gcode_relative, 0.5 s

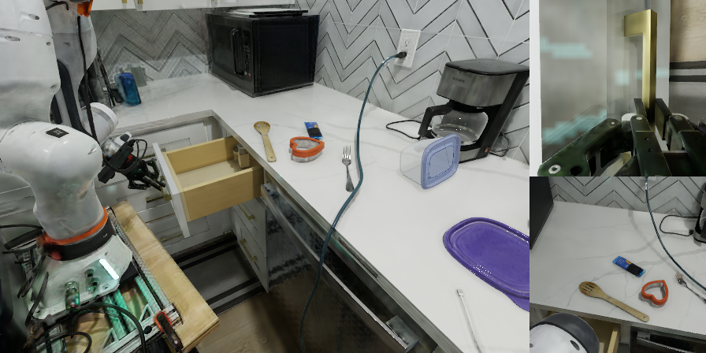R 253 220 -145, 52 -41 -75, -76 19 -63, 15. Camera 29 -605 418, 54 62 -57, 74 -67 -2

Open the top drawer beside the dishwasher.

G91 G1 X-15.2 Y3.8 Z0.0 A0.0 B0.0 C0.0 S0.0
